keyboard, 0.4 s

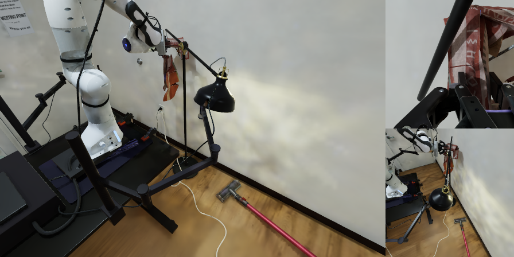R -162 418 1338, 54 25 81, 1 95 -30, 33. Camera 710, 0 65 76, 100 0 0

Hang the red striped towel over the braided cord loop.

> a8 f1 w7 i1 l9 x33
